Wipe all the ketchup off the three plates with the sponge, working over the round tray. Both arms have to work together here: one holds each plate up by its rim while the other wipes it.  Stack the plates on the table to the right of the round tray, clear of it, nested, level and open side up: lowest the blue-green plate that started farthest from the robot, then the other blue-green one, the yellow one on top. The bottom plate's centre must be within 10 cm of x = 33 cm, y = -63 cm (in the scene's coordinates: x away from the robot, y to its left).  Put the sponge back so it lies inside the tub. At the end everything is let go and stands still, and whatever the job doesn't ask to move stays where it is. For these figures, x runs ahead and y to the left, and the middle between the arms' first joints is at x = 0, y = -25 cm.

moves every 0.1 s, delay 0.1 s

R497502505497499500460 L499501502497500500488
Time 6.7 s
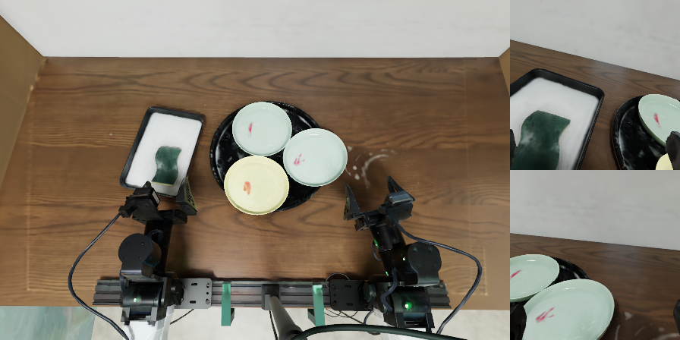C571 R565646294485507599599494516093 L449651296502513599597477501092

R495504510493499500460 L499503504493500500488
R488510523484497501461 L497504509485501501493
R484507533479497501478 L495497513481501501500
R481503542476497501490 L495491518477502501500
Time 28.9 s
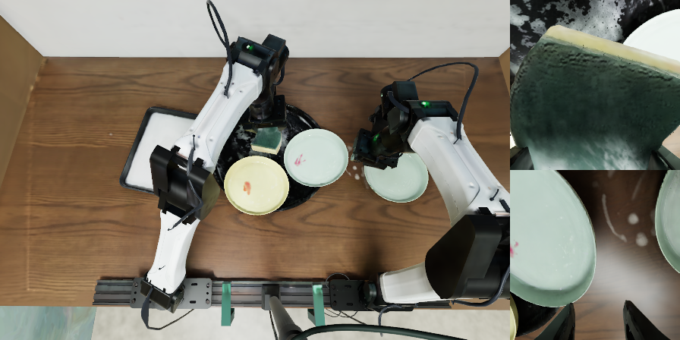C571 R568664313489599505594512469031 L510655330520598494598480500054

R497490509503504500500
R497490509503503500500
R496490509503502500500
R497492507
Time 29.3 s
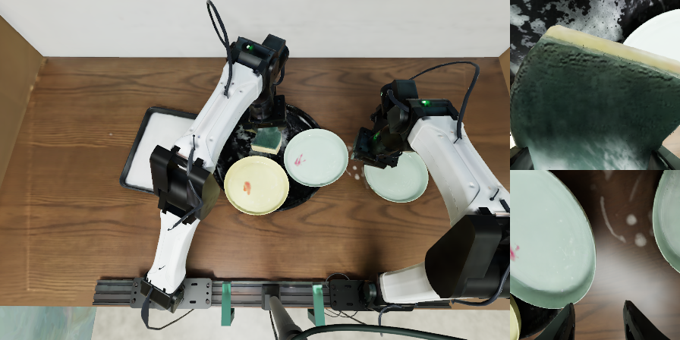C571 R568663314490599506594511467031 L510655330520598494598480500054

R498496503
R500498501
hold
hold
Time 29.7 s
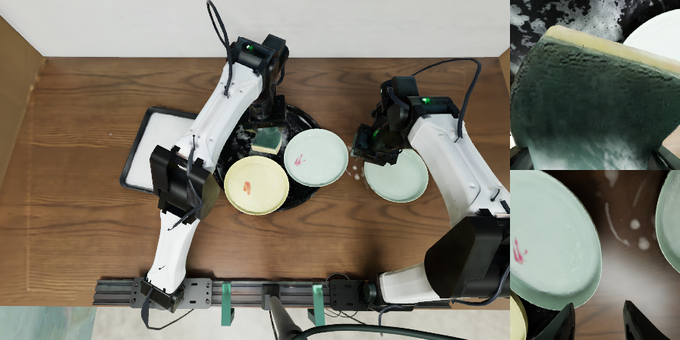C571 R567662315490599508593512466031 L510655330520598494598480500054

hold
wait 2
R500515500
R499529499
R499539496
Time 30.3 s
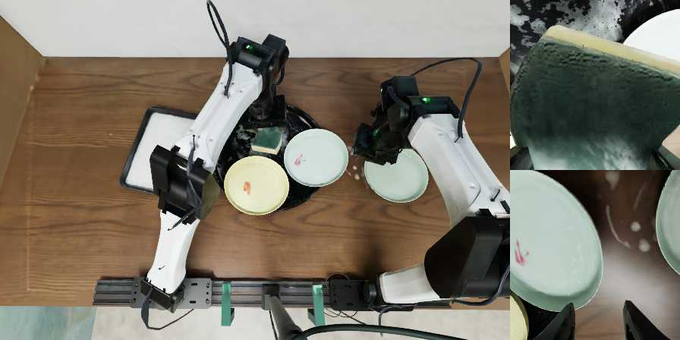C571 R567662316490599510593513466031 L510655330520598494598480500054

R499538490496500500500
R499533491497500500500
R498527493
R497525493
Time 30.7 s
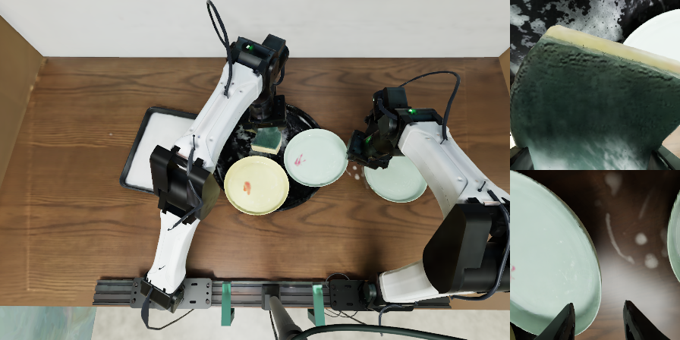C571 R567672317490599510593513466031 L510655330520598494598480500054

R497523493497501500500
R498521493497501500500
R499519493497501500500
R499518493
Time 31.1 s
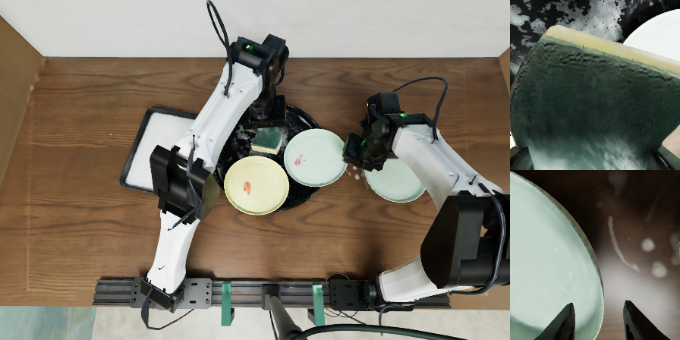C571 R566676317490599510593513466031 L510655330520598494598480500054

R499518493
R498518493
R499516492
R499513492
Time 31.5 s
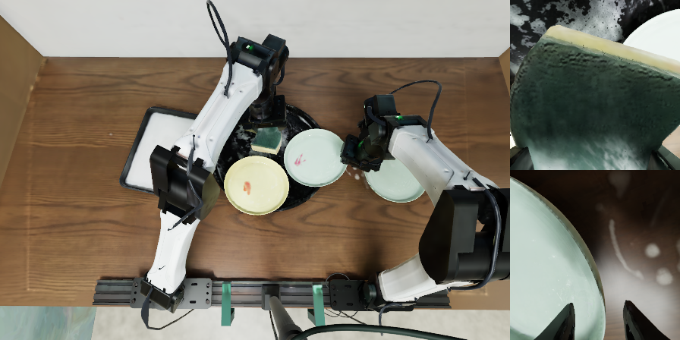C571 R565679318490599510593513466031 L510655330520598494598480500054

R500510492
R500509492
R500509492
R500509492
R500507494
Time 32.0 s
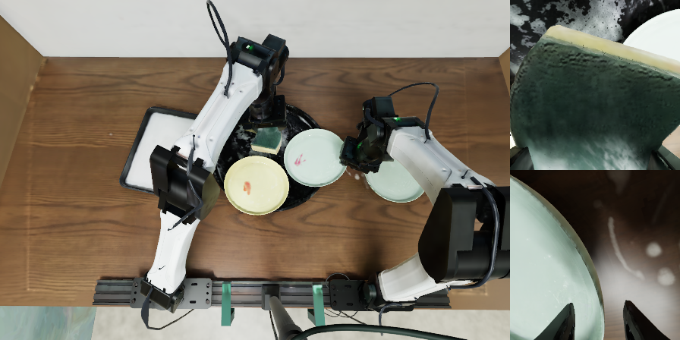C571 R565681317490599509593512465031 L510655330520598494598480500054

R500504497
R500502499
hold
hold
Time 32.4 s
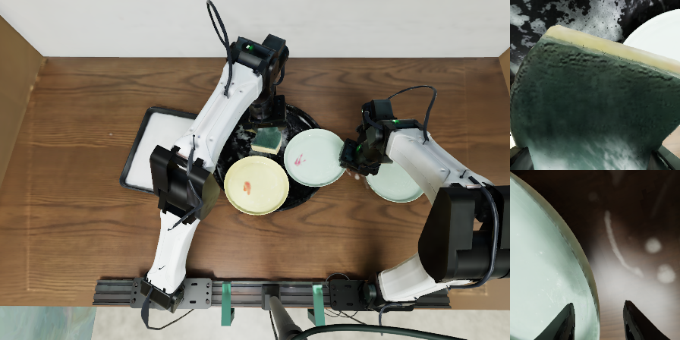C571 R565682316490599508593512465031 L510655330520598494598480500054

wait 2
R500500500500500500469
R500500500500500500469
R500500500500500500492
hold
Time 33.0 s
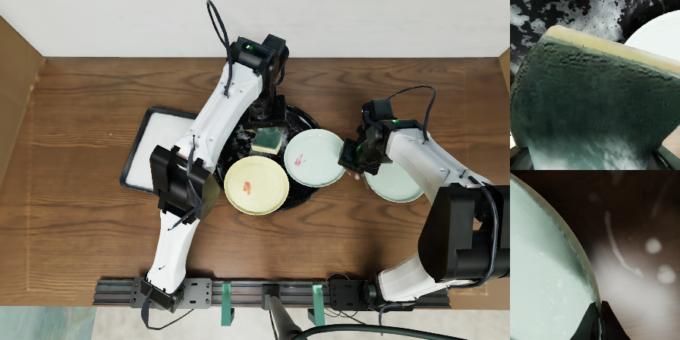C571 R565682316490599508593512465003 L510655330520598494598480500054

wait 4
R500497500501499500498
R500493501503499500498
R500482504506500500498 L500500500501502500490
R500471506510500500498 L500500500501504500490
R498457508511499500498 L500500499502510500490
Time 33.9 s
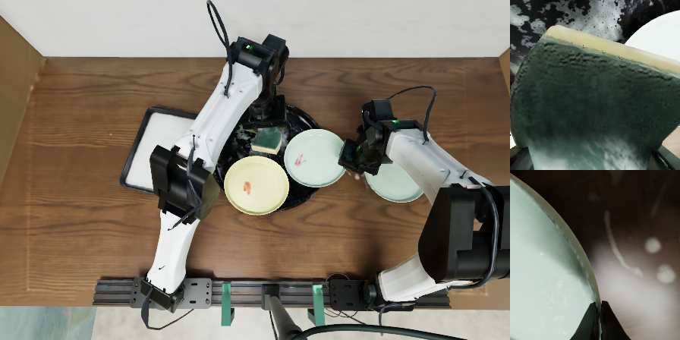C571 R565681316491599509593512465003 L510655330520598494598480499054

R496447509510499500498 L501500499503515500490
R473453514504496502498 L501500499505521499490
R450459523502493503498 L502500499506525499490
R431469526498492504498 L501500497505526499490
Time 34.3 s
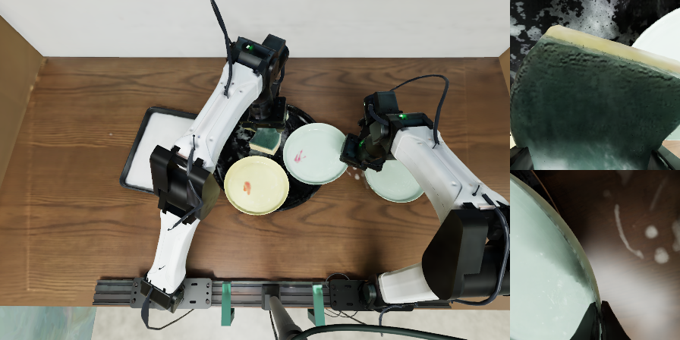C571 R561670316491599511594512469003 L510655330520598494597479485054

R425481523494492505498 L502500497505525499490
R440487519495496505498 L502500497504520499490
R455487516497498506498 L502500497503515500490
R475486510499501505498 L502501497502510500490
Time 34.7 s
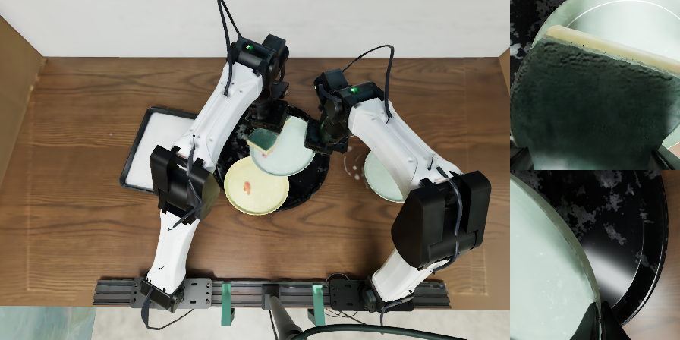C571 R539667322490599503597511480003 L510655330520598494591479463054

R487487509501502505498 L502500497501506500490
R493488505502502504498 L501500497501503500490
R493489504501501504498 L502500497
R493489503501501504498 L502501497
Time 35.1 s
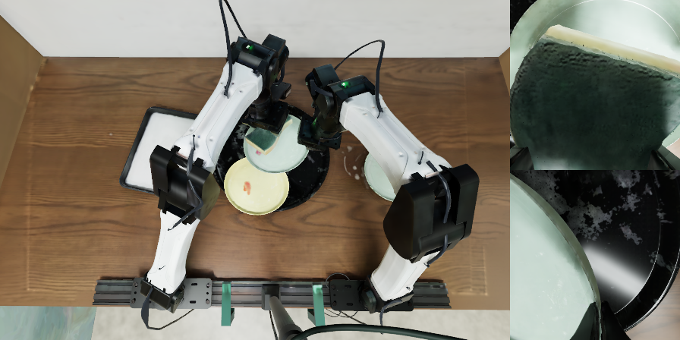C571 R537666324489599502597511479003 L510656330520598494588479458054

R493489504501500504498 L500499497
R494491503501500503498 L500498498
R496494502 L500496499
R498498501 L501494500
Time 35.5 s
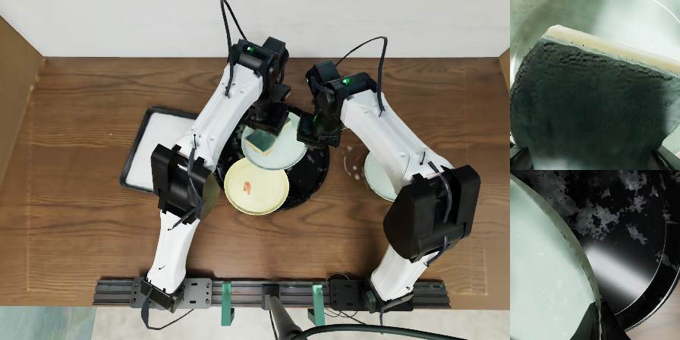C571 R535664325486599503597514478003 L510657330519598493588480458054

L501494500
L501495500
L501496500
L501497500
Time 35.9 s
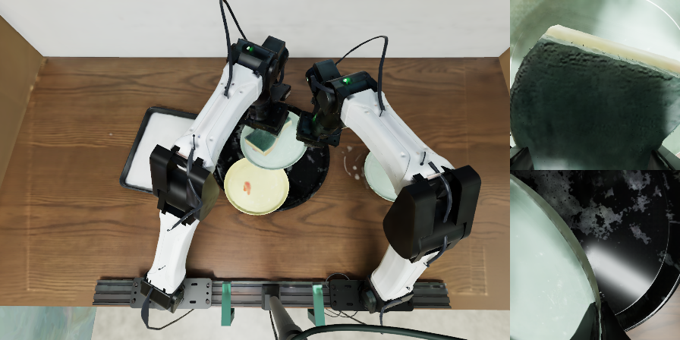C571 R535663325486599503597515478003 L510656330519598494588480458054

L501500499
L501500500
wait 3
L501504500
L502507500
L504516501501501499490
L505522499502501499490
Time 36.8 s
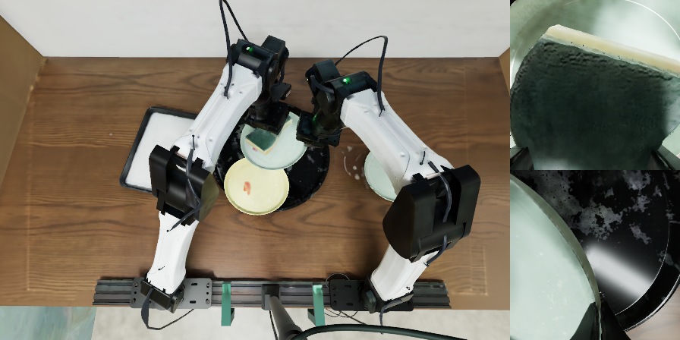C571 R535664325486599503597515478003 L510657331520598496588480457054

L505523497
L504521495
L503516496
L501513497
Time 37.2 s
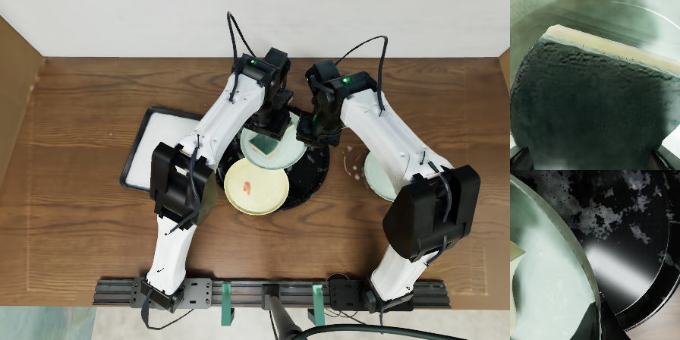C571 R535664325486599503597515478003 L512665331521598497587480455054

L496511498
L491511498
L493508494498487500490
R500498500 L496506491495475500490
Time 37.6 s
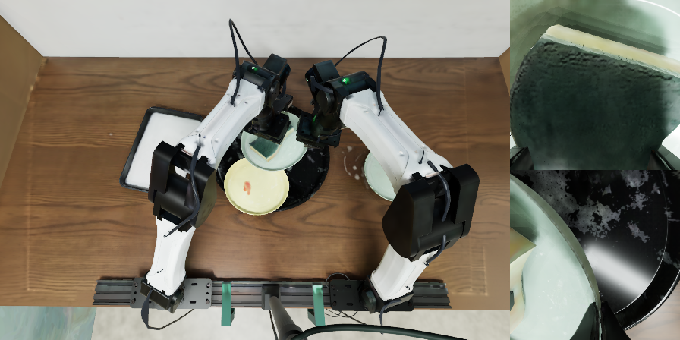C571 R535664324487599501597513478003 L512667331522598498587480455054

R499498500 L502503487495477500490
R499498500 L508502485497484500490
R499498500 L512502494499503501490
R499498500 L513503504500519501490
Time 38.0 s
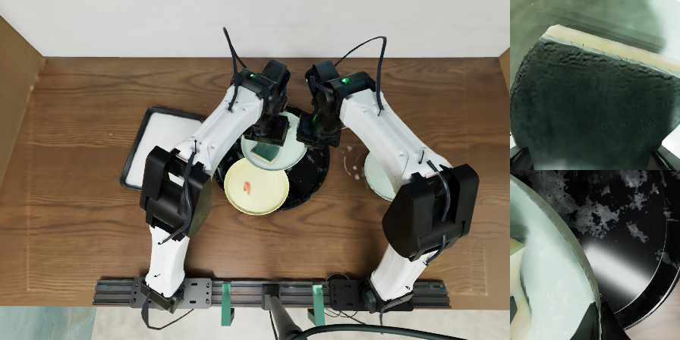C571 R535664324487599501597513478003 L513667328522597501593479471054

R499498500 L508505517501531501490
R500498500 L505512525502537500490
R500498500 L493520520500529500490
L483520516499518499490
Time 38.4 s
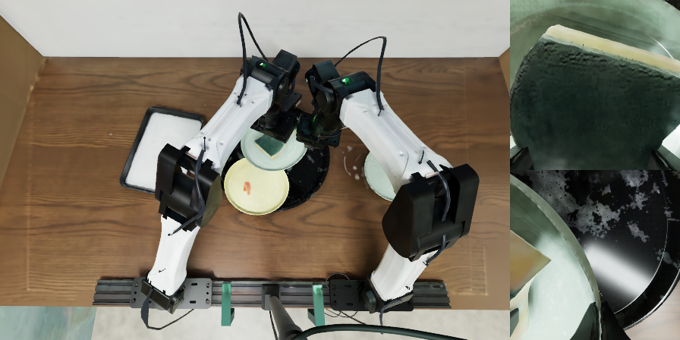C571 R535664324486599501597514478003 L516664331521598498582481447054

L481516503497496499490
L487514491496480499490
L494510482493468500490
R499498500 L497502482491461500490
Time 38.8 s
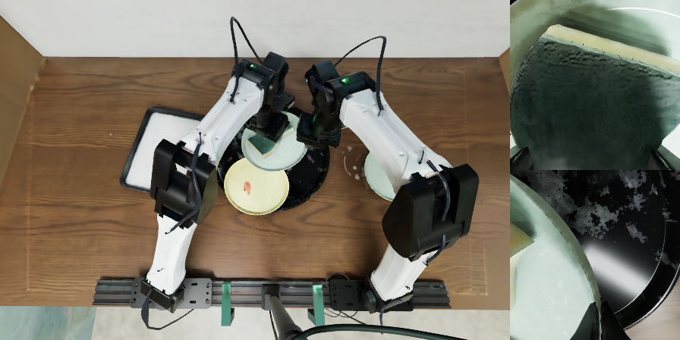C571 R535664324487599502597513478003 L511668332521598499583481448054

L506503484493470500490
L512503483496481500490
L514502494499502500490
L513502505500518500490
